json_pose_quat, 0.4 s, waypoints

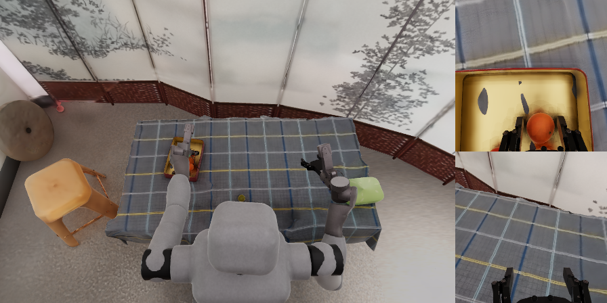R 471 -354 259, 80 17 -57, 23 -97 4, 70. L 645 223 28, 47 -8 -88, -17 -99 0, 47. Camera -103 32 1397, 48 -1 -88, -2 -100 -1
{"right": {"position": [0.471, -0.354, 0.259], "rotation": [0.035, -0.879, -0.114, -0.461], "gripper": 0.070}, "left": {"position": [0.645, 0.223, 0.028], "rotation": [0.022, 0.966, -0.083, 0.244], "gripper": 0.047}}

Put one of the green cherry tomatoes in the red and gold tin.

{"left": {"position": [0.639, 0.225, 0.069], "rotation": [0.023, 0.966, -0.083, 0.244], "gripper": 0.048}}
